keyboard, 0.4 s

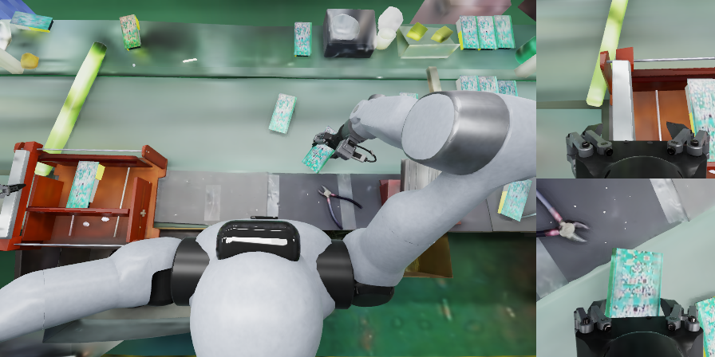R 193 851 317, -24 97 7, -86 -25 45, 75. L -758 716 164, 2 90 43, 100 0 -3, 89. Camera 934, 0 97 25, 100 0 0

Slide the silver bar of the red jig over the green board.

R> a53 f3 s26 k3 e10 j2 x15 L> a5 f20 s1
